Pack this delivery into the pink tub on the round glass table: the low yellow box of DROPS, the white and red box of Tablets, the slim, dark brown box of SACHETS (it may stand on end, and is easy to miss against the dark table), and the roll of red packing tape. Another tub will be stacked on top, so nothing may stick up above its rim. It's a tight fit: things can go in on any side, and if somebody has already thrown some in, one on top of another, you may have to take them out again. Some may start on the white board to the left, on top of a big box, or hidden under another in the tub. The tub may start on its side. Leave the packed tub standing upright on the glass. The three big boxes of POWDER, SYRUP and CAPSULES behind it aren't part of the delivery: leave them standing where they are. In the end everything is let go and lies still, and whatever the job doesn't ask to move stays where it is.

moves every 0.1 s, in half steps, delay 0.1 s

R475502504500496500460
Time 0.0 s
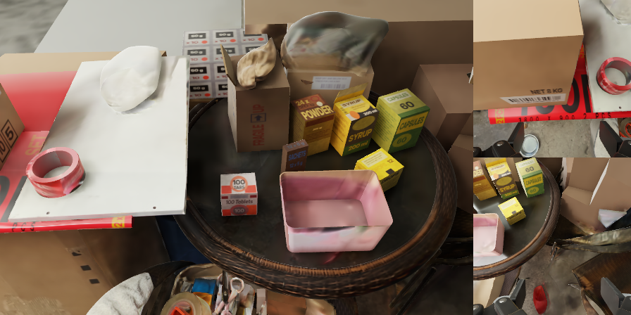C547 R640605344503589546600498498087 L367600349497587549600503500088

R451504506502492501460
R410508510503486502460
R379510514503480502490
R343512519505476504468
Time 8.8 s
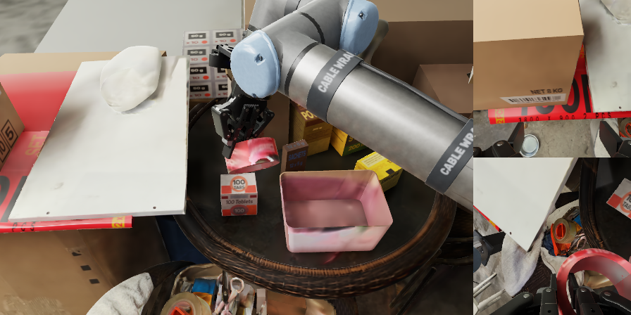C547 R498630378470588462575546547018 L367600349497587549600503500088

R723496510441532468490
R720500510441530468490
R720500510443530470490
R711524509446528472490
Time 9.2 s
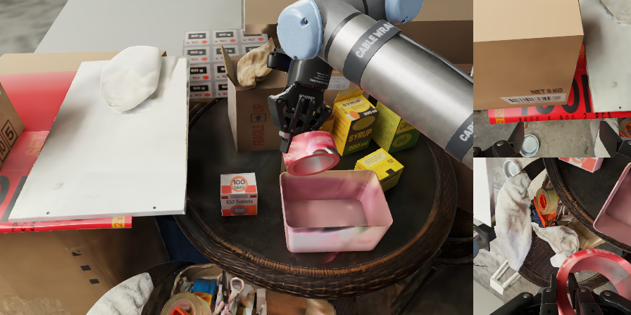C547 R528630380476578443588543522018 L367600349497587549600503500088

R701550509450526473490
R655600507461520478490
R614642505472514484490
R572670501483508490490
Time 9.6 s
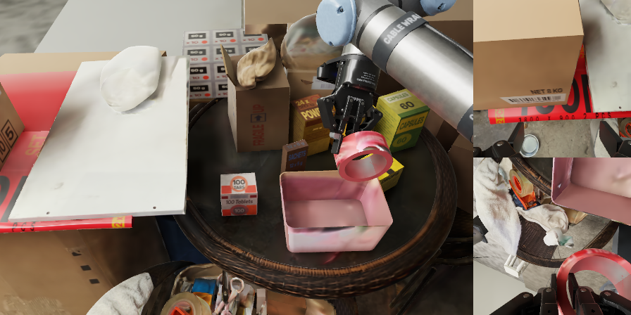C547 R550638381477569431593536505018 L367600349497587549600503500088

R540682500491506496490
R521660498
R511632498
R506590499
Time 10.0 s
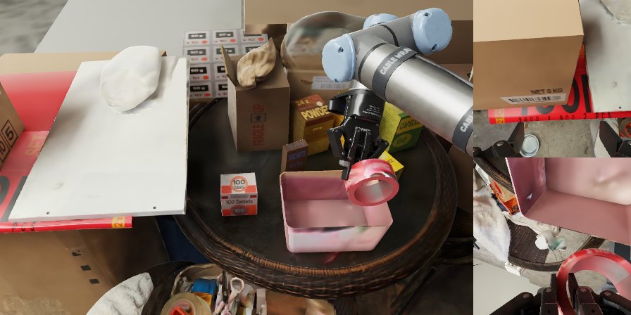C547 R555658381477566429594534502018 L367600349497587549600503500088

R503554500
R501530498
R500514500
R500508500
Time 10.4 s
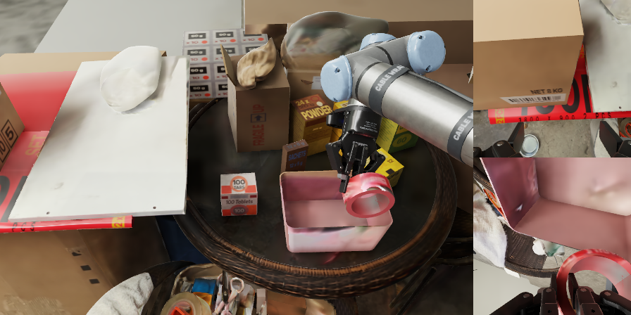C547 R555664381477566429594534501018 L367600349497587549600503500088

hold
hold
hold
hold
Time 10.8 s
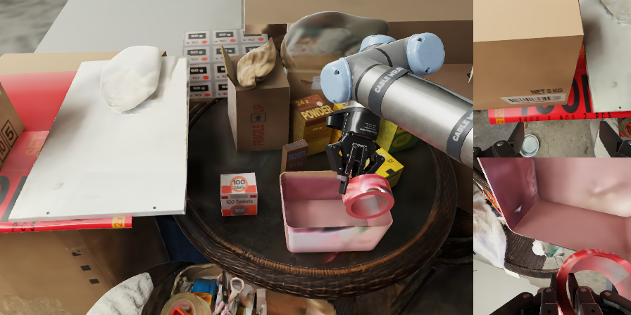C547 R555665381477566429594535501018 L367600349497587549600503500088

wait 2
R502508504
R503518510503498500490
R503528510
R502536507
R502542504
R502546501
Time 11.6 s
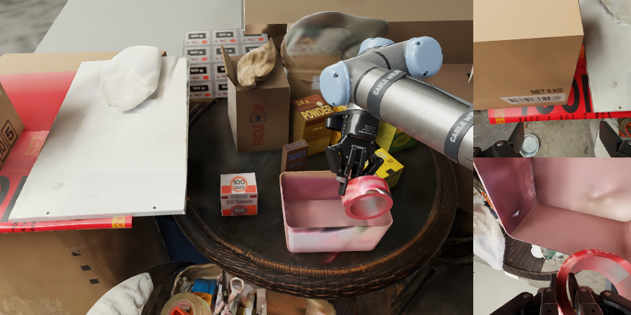C547 R555668382477567429594534502018 L367600349497587549600503500088

R502552501
R500556500
R501564498
R501572498
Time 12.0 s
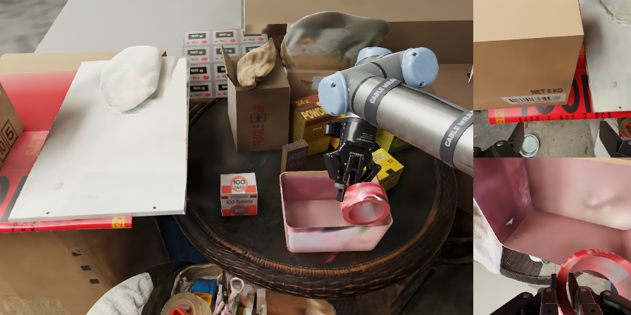C547 R556674382477567429594534502018 L367600349497587549600503500088

R501578498
R500582497
R500582497
R500582497
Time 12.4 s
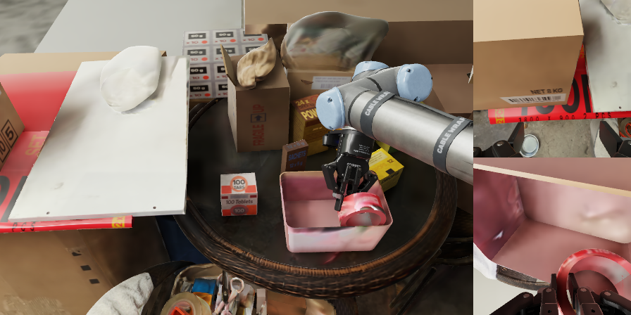C547 R556683382477567430594534502018 L367600349497587549600503500088

R500572497
R500560497
R500550497
R500542500
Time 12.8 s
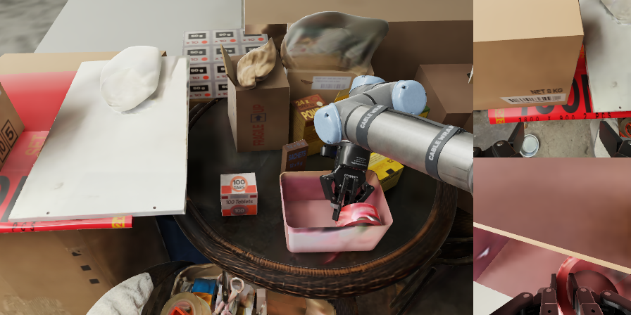C547 R556691382477567430594534502018 L367600349497587549600503500088

R500530500
R500520500
R500512500
R500506500
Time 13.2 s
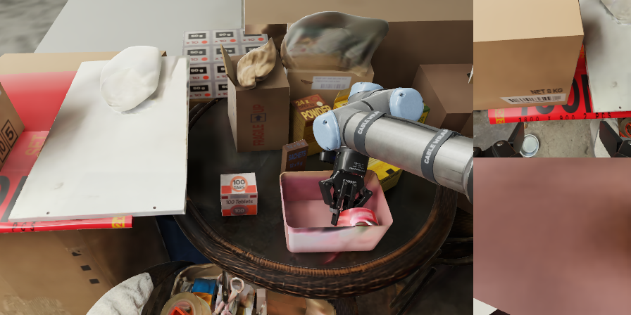C547 R556696382477567430594534502018 L367600349497587549600503500088

hold
hold
hold
hold
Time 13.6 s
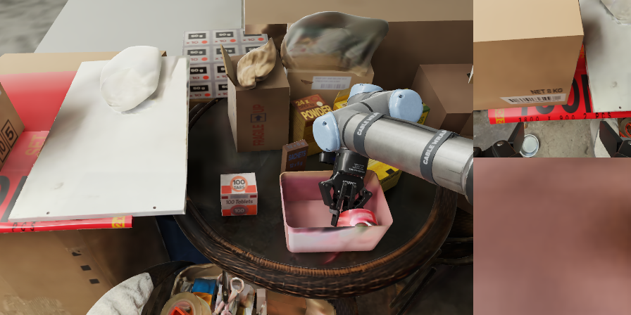C547 R556696382477567430594534502018 L367600349497587549600503500088

hold
R498498499500500500519
R498498499500500500519
R500496500500500500519
R500496500500500500519
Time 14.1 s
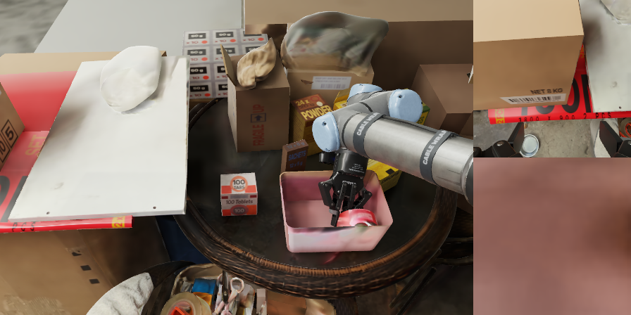C547 R556696381477567429594534503021 L367600349497587549600503500088

R503486512500500500511
R508474523
R513460540
R519454552
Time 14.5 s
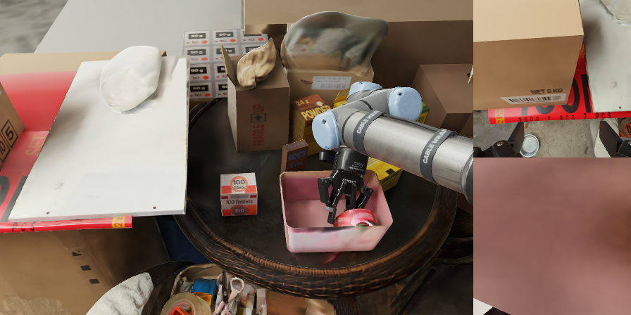C547 R556694382477567429594534503036 L367600349497587549600503500088

R521448558
R522442561
R519428552
R513416540
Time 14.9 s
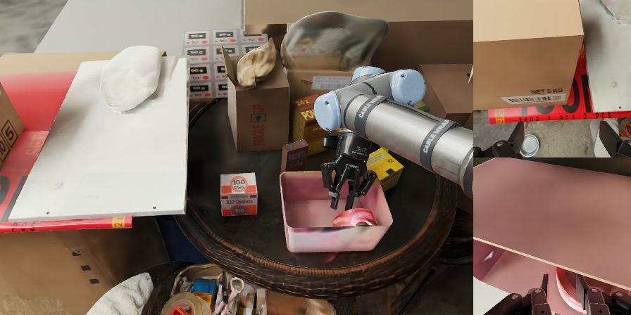C547 R558688389477567429594534503036 L367600349497587549600503500088

R509418524
R506424515
R504446508
R504464505
